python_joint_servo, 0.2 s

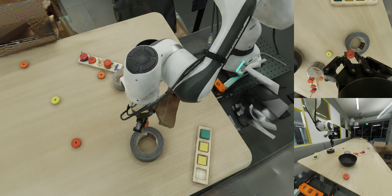R joints 23 12 -4 -122 2 136 56, 545 196 113, 1 4 -100, 62 79 4, 36. Camera 627 436 795, -17 -43 -89, -93 38 0
arm.servo_j([0.400, 0.216, -0.065, -2.125, 0.033, 2.382, 0.974])
arm.gripper.move(0.036)

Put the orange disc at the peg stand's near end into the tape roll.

arm.servo_j([0.446, 0.305, -0.058, -2.025, -0.007, 2.340, 1.074])
arm.gripper.move(0.000)
